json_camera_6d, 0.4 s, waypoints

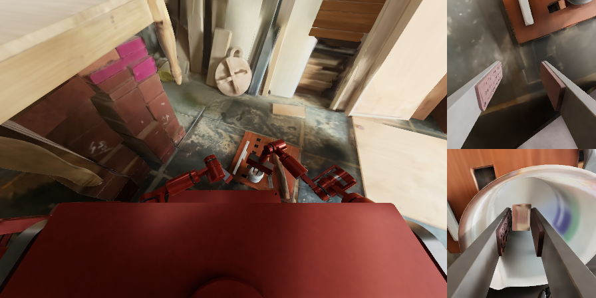R 226 163 886, 0 53 85, 84 45 -29, 21. L -9 160 784, 15 39 91, 73 58 -37, 45. Base. Camera 928, 0 -53 -85
{"right": {"position": [0.226, 0.163, 0.886], "rotation": [0.536, -0.714, 0.451, 0.844, 0.452, -0.287], "gripper": 0.021}, "left": {"position": [-0.009, 0.160, 0.784], "rotation": [0.667, -0.718, 0.198, 0.730, 0.578, -0.365], "gripper": 0.045}, "base": [0.000, 0.000, 0.000]}

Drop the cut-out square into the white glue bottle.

{"right": {"position": [0.231, 0.182, 0.907], "rotation": [0.534, -0.715, 0.451, 0.845, 0.448, -0.290], "gripper": 0.000}, "left": {"position": [-0.009, 0.161, 0.784], "rotation": [0.667, -0.718, 0.198, 0.730, 0.578, -0.365], "gripper": 0.045}, "base": [0.000, 0.000, 0.000]}
